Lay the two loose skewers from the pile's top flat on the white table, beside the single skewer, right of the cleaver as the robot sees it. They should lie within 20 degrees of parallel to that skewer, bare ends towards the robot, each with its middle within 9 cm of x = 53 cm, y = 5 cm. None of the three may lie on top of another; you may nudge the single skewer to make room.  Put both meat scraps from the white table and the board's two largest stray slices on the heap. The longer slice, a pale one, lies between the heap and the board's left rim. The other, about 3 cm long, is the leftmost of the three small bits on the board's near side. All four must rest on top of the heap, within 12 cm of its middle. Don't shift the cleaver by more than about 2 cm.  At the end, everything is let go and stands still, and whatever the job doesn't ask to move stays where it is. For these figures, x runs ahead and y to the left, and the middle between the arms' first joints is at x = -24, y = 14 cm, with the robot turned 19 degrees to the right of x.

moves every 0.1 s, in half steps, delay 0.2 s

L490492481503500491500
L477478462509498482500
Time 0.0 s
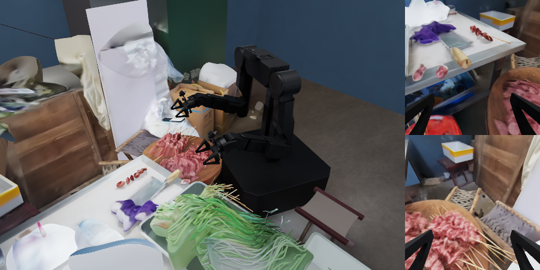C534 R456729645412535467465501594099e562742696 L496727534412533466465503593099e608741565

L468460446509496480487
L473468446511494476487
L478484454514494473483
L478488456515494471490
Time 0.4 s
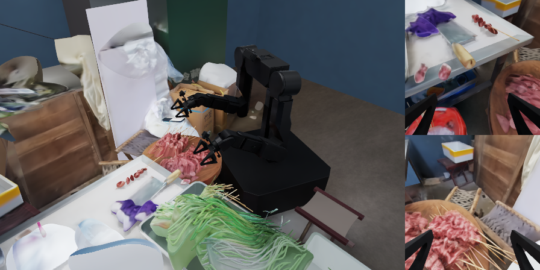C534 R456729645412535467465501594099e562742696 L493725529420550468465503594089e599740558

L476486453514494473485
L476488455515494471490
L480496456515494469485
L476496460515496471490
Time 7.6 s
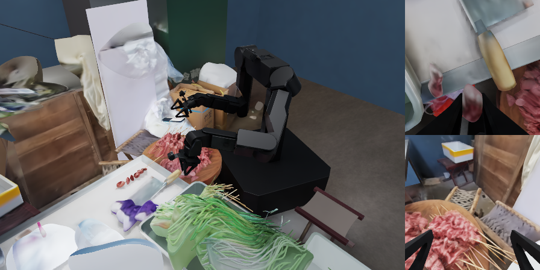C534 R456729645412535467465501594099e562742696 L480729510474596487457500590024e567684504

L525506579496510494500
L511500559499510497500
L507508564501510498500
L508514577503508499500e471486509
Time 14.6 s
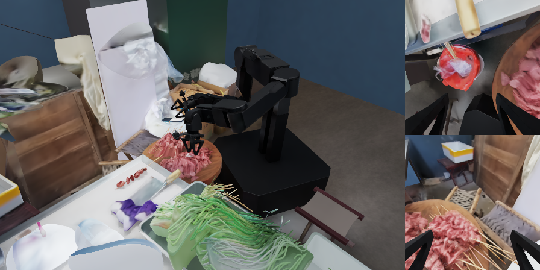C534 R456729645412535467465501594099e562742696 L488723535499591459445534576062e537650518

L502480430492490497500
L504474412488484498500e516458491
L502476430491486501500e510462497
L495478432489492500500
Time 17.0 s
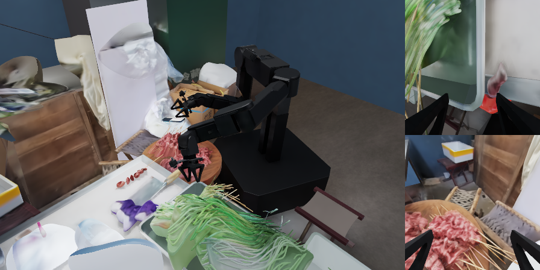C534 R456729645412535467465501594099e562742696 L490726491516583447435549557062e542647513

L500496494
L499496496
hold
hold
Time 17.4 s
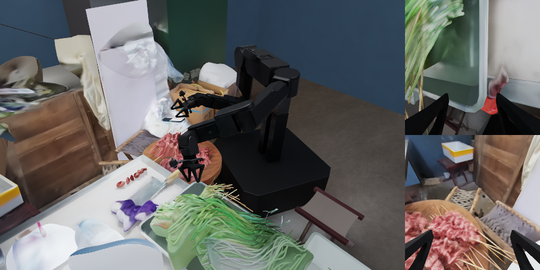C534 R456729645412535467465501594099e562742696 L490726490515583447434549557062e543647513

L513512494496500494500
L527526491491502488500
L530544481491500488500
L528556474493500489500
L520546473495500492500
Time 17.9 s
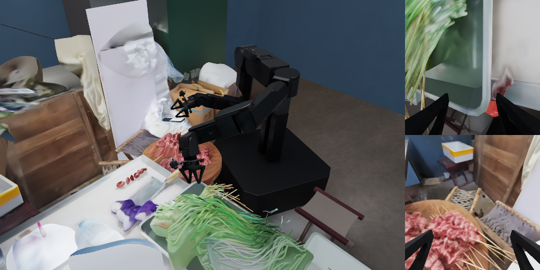C534 R456729645412535467465501594099e562742696 L492728489516581444435552556062e543648513

L513530477
L508518484e511528493
L507516488e512528491
L506520502509496503500
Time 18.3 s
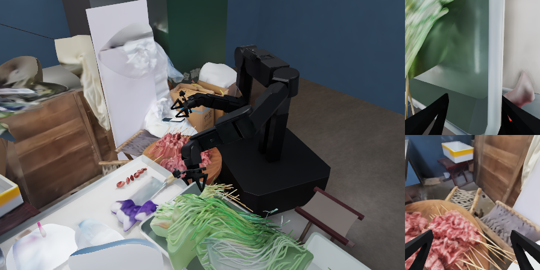C534 R456729645412535467465501594099e562742696 L495735484519578441438556555062e543654512

L498510506510498508500
L490506511514498514500
L487510519515498516500
L485512524517500517500
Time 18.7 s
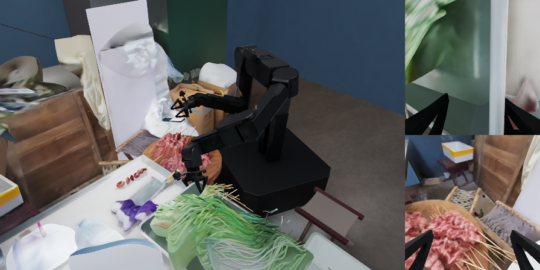C534 R456729645412535467465501594099e562742696 L494737483516581444435552556062e546657510

L482514532521502518500
L480514533520502516500
L480512533517502512500
L478510532511502506500
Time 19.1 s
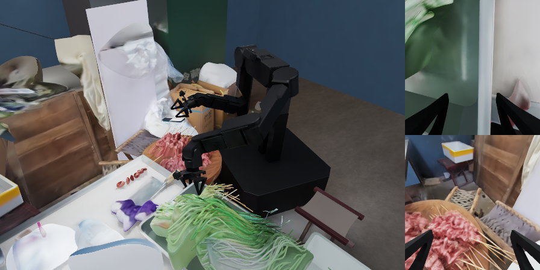C534 R456729645412535467465501594099e562742696 L490738485505588453429536560062e550660507

L478508532
L484484528
L486462527
L480434525502504507495
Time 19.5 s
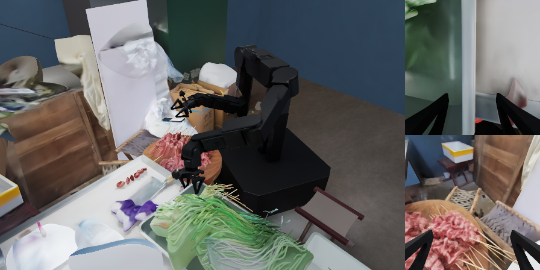C534 R456729645412535467465501594099e562742696 L488739488502590457427530561062e551660507

L477420528501504515495
L477452534504504518492e517496489
L476484538506504519492
L478510543508504513492
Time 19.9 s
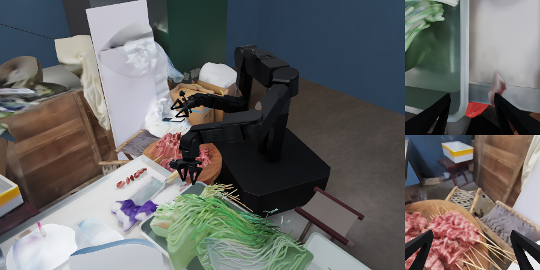C534 R456729645412535467465501594099e562742696 L484727492495591458425525562056e552656506

L488518540508504507494
L490514528506502506493
L492516523504502506495
L496522522
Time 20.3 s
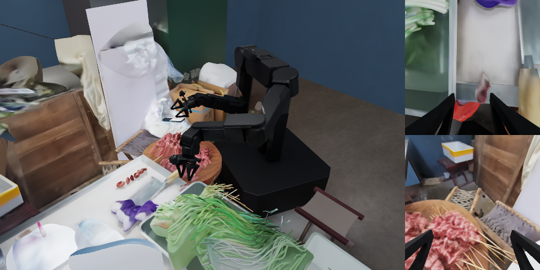C534 R456729645412535467465501594099e562742696 L481726496486591460424516563044e554659505

L497522520504504501500
L493518521503504503500
L494518521505502504500
L496516522506502502500
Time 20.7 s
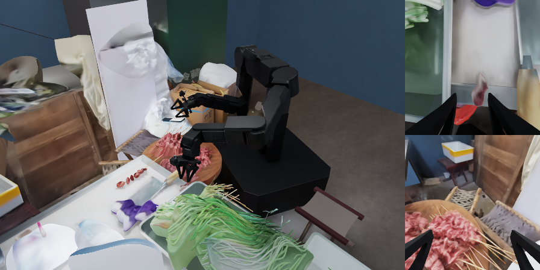C534 R456729645412535467465501594099e562742696 L480729496483590460423513563041e555662505

L497510520
L494504517
L494502517
L496504518
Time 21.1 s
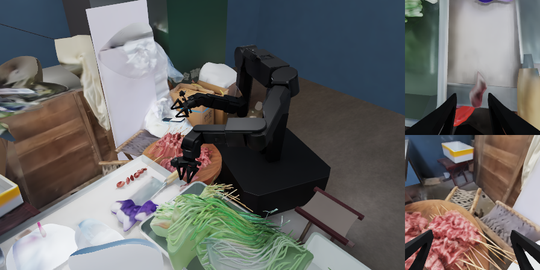C534 R456729645412535467465501594099e562742696 L480731497482590461423511562041e555664505

L495502515
L496502511
L498502506
hold
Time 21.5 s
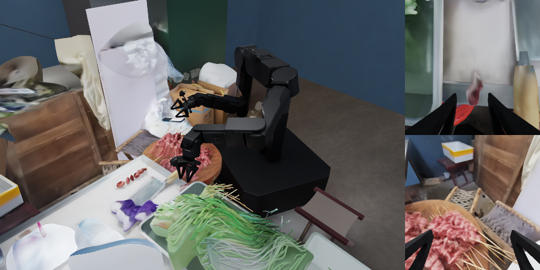C534 R456729645412535467465501594099e562742696 L479731498481591462423511563041e555665505

hold
L500516500
L499532497
L499544496
L500542489
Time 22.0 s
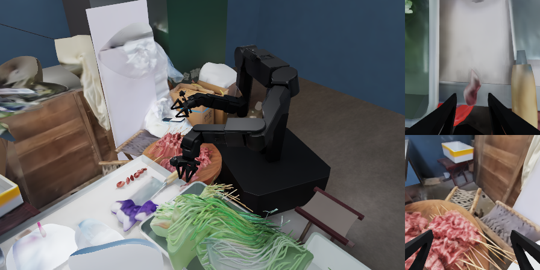C534 R456729645412535467465501594099e562742696 L479733499480591463424510565041e555666506

L499532485
L499524485
L500518487
L501514492
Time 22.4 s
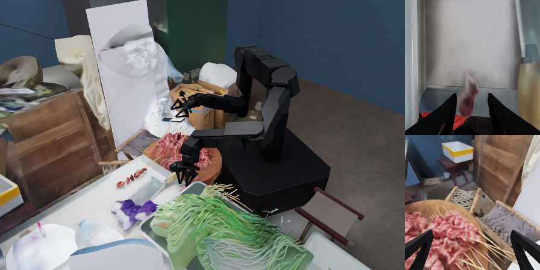C534 R456729645412535467465501594099e562742696 L478740499481591463425510565041e554670507

L502510494499498497495
L504510495499500497495
L505510493499500497492
L506508494499498497492
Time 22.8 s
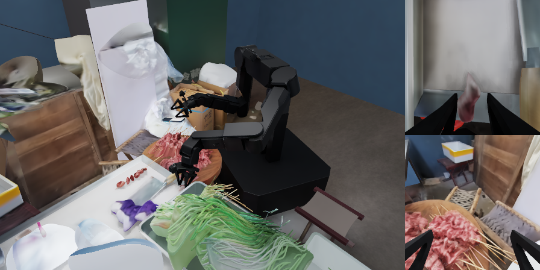C534 R456729645412535467465501594099e562742696 L477741499480591463424510565037e553671507

L506508494499498497492
L506508496499500497492
L506506496499500497492
L505506498498500499492
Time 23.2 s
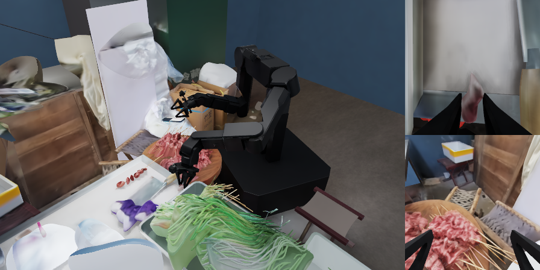C534 R456729645412535467465501594099e562742696 L477741498480591463424510564026e553671508

L505506498498500499495
L505508498501500498495
L506490500501500498506
L506472500
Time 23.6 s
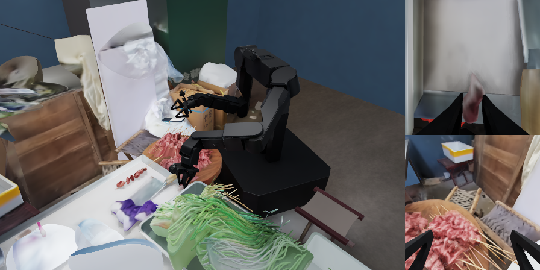C534 R456729645412535467465501594099e562742696 L477741498480591463424510564024e553671507

L510448508
L508428507
L497436501497502508500
L491460497497502508500
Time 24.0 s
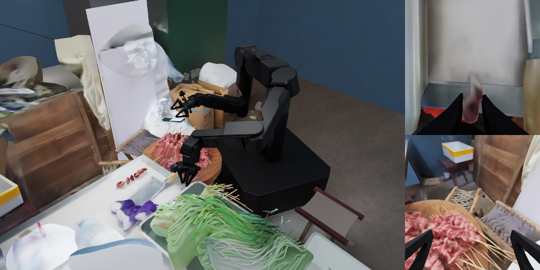C534 R456729645412535467465501594099e562742696 L480739500484592464424512564024e554669507

L494480498
L497484497
L495484496
L495484496
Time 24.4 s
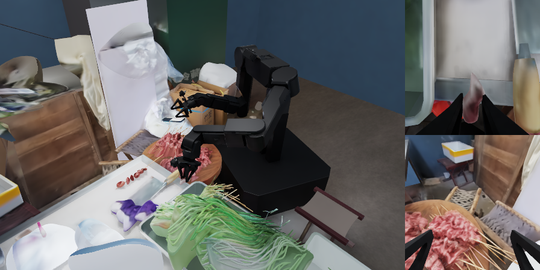C534 R456729645412535467465501594099e562742696 L480734501482591464424511564024e554666506

L498486495
L498488495
L497490497
L497492497
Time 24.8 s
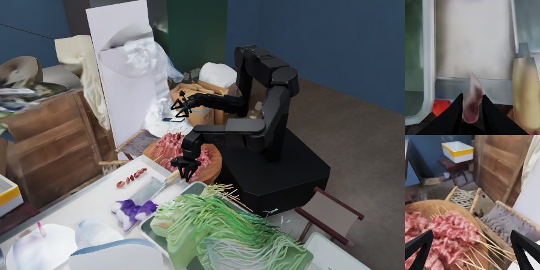C534 R456729645412535467465501594099e562742696 L480733501482591464424511564024e555666506

L498496499
hold
hold
hold
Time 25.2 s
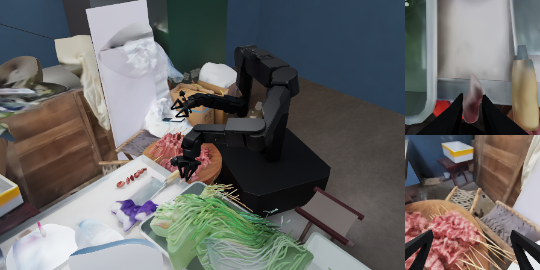C534 R456729645412535467465501594099e562742696 L480733500481591463424510564024e555665505

L509492527500504500500
L518486555500508500500
L510490550500510500500
L501498558501516498500
L497502567501518498500
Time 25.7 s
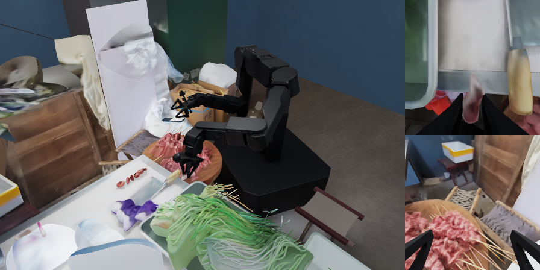C534 R456729645412535467465501594099e562742696 L482730505480591463425510566024e556665505

L494500583501522498500
L483506589501524498500
L476510591503526499500
L478512586501524498500
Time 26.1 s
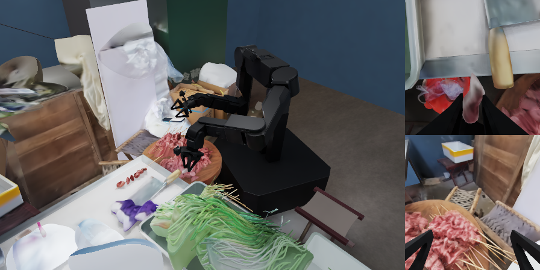C534 R456729645412535467465501594099e562742696 L482730516477591465432511573024e554665506

L475516580501526498500
L473518582501528498500e466522530
L472518577500524500500e465524532
L478534584504524495500
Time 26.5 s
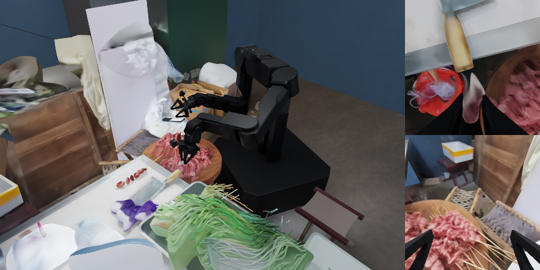C534 R456729645412535467465501594099e562742696 L476730530471590469445511583024e547666510

L475538582504526495500
L473536575501524496500
L474540565499520496500
L473546563499522496500
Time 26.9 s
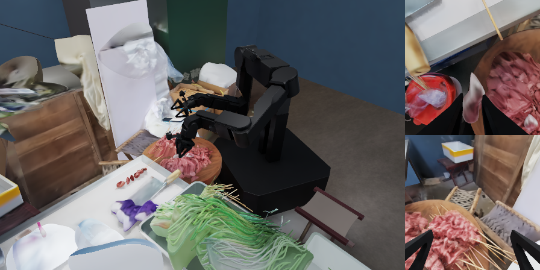C534 R456729645412535467465501594099e562742696 L470733545465590476461509592023e541669516

L473546565499522497500
L476550560499518497500
L476556560499518496500e474542544
L477558558499518496500e477544547
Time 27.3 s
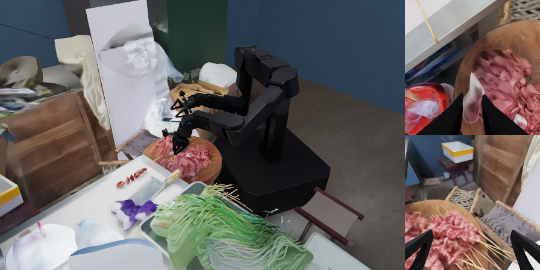C534 R456729645412535467465501594099e562742696 L464739557461590481476510597023e535672523

L482566555502512494500
L477560551501510496500
L479558546501508496500
L491542526
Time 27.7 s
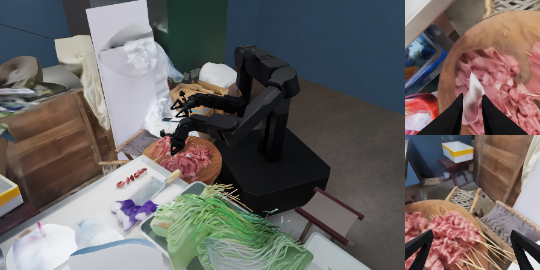C534 R456729645412535467465501594099e562742696 L459748568460590486489510599023e531678530

L498544516
L497544514
L501548520
L502540524
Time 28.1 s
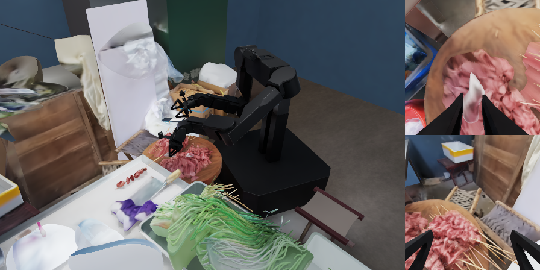C534 R456729645412535467465501594099e562742696 L455755572459590487491510599023e529682536

L500532517
L500528511
L503528510
L505528510
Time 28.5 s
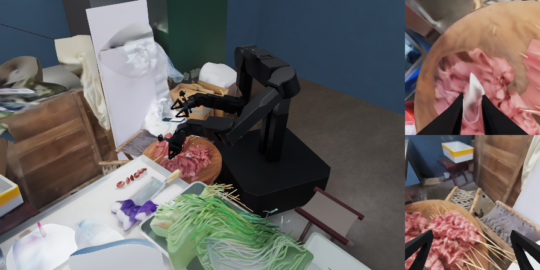C534 R456729645412535467465501594099e562742696 L455760574460591487491510599023e528686539

L504528512
L506528513
L504522512
L505516510499502497517
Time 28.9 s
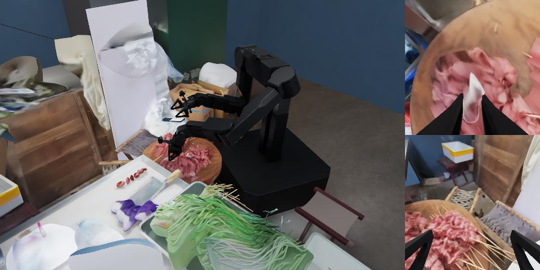C534 R456729645412535467465501594099e562742696 L455763574460591487491510599023e528687540

L504512512501502498517
L504512512501502498510e503514510
L504512512
L508514513
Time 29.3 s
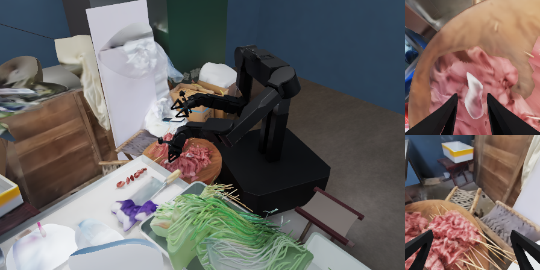C534 R456729645412535467465501594099e562742696 L454764574459590486492511599038e528688541

L502506511
L499500504
hold
hold
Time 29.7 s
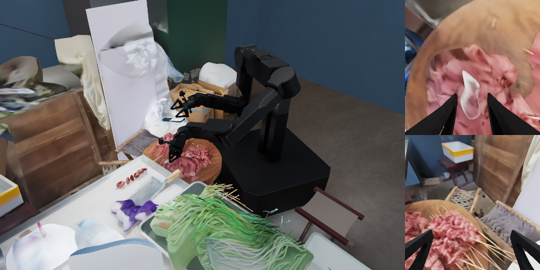C534 R456729645412535467465501594099e562742696 L455765576460591487492511599039e528689542

hold
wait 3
L509470493499506497500
L517442487500514494500
L528428470500526494509
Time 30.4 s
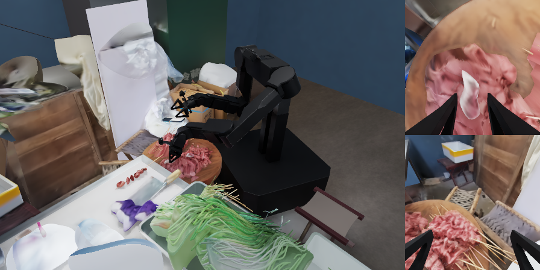C534 R456729645412535467465501594099e562742696 L456766576462591487492510599039e529689540

L538434448496530492509
L554464445496532488513
L559478455497534486509
L558486457497534486512
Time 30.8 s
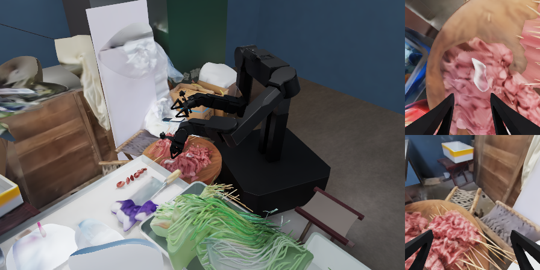C534 R456729645412535467465501594099e562742696 L461754571466594495511510599049e532680530

L555488454498534487509e543472445
L555498448498530487512e545480450
L553504447498528487509
L554514451498530487509
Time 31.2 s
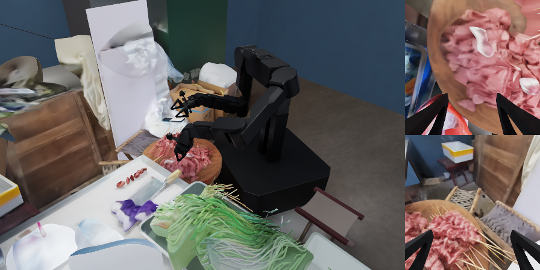C534 R456729645412535467465501594099e562742696 L473752564476597502537507592064e539673519

L552520449497530486505
L532516458495514492500
L519524460496508494500
L519530471498516495500
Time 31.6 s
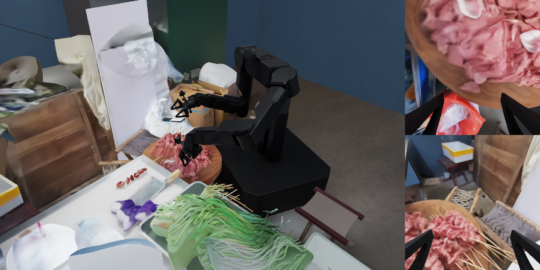C534 R456729645412535467465501594099e562742696 L483755558486599508558502582074e545671513

L524536464495512492500
L523530466496508492500
L514520473497504497500e510508495
L512522479
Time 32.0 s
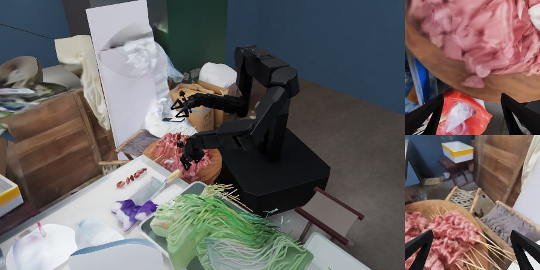C534 R456729645412535467465501594099e562742696 L486760555490599508566500575074e545671513

L512524485
L507518488
L504514489499500497500
L505516491
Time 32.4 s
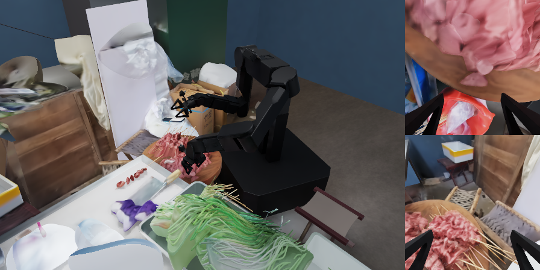C534 R456729645412535467465501594099e562742696 L487764552492599507567500574074e546673513

L504518489
L505518498
L506512500
L506508500
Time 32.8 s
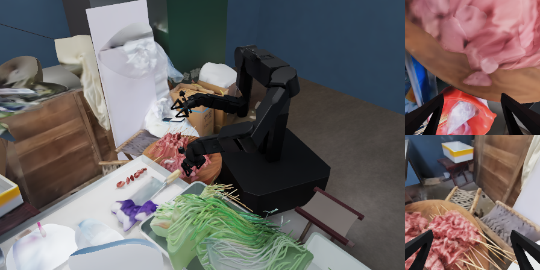C534 R456729645412535467465501594099e562742696 L487766551492599507567500574074e546674513

L504504499
L505504498
L504504499
L504504499
L503504499
hold
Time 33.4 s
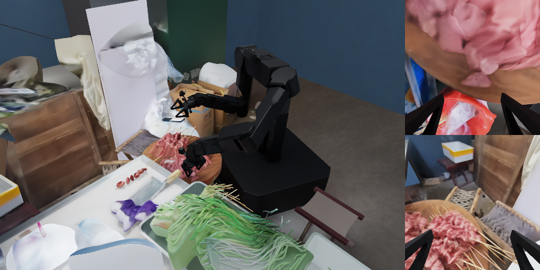C534 R456729645412535467465501594099e562742696 L488767551492599507567500574074e546674513

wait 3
L511516500500504500500
L522532499500508500500
L523550500501506498500
L518560498499504497500
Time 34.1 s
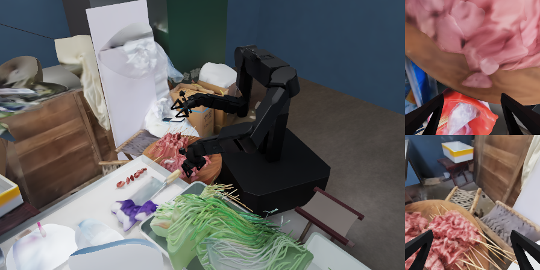C534 R456729645412535467465501594099e562742696 L488768551491599507569501572074e546675514

L505550498
L501538503
L501522498
L503516497
